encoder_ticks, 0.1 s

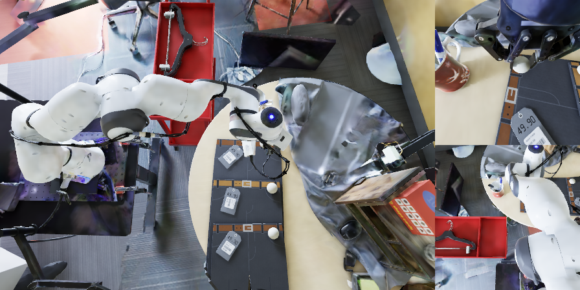R joints 20 57 -19 -76 22 135 -14, 764 83 63, 11 2 -99, 15 -99 0, 43. Camera 559 -212 1197, 0 24 -97, 100 0 0
2276,2693,1834,1183,2296,3584,1885,43

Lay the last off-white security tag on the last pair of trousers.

2237,2821,1829,1377,2298,3515,1952,20
